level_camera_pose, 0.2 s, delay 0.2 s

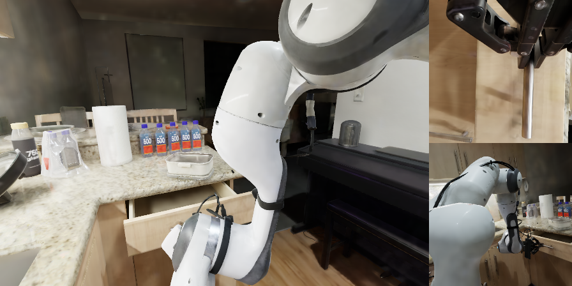R -54 416 588, -2 19 98, -11 -98 19, 13. Camera 331, -1 24 97, 100 2 0
R487604397498519598489402519013

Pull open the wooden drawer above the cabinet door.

R493604380499523597491403522005
